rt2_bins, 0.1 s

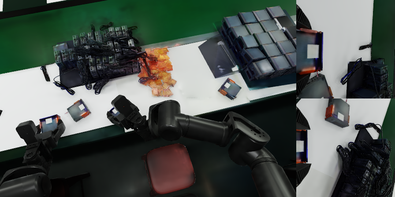R 551 119 75, 65 43 -62, 55 -83 0, 62. L 554 403 59, 79 3 -61, 5 -100 1, 79. Camera 235 50 885, 37 -9 -92, -24 -97 0

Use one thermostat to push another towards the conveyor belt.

0 128 128 123 127 128 128 0 128 128 128 128 128 128 90
